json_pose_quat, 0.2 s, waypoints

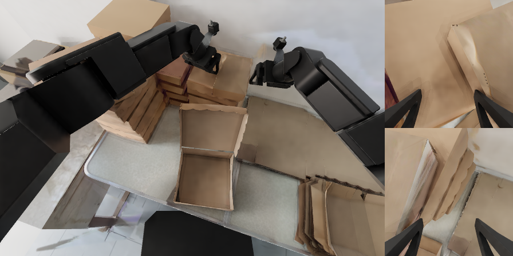R 655 -212 257, 43 27 -86, 10 -96 -25, 68. L 715 -32 268, 23 -44 -87, -67 -72 19, 70. Base. Camera 218 25 692, 50 0 -86, 0 -100 0
{"right": {"position": [0.655, -0.212, 0.257], "rotation": [0.135, -0.965, -0.020, -0.226], "gripper": 0.068}, "left": {"position": [0.715, -0.032, 0.268], "rotation": [0.175, 0.906, -0.334, 0.191], "gripper": 0.070}, "base": [0.000, 0.000, 0.000]}

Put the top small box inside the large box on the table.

{"right": {"position": [0.656, -0.207, 0.255], "rotation": [0.135, -0.965, -0.019, -0.224], "gripper": 0.070}, "left": {"position": [0.714, -0.037, 0.268], "rotation": [0.175, 0.907, -0.332, 0.191]}}
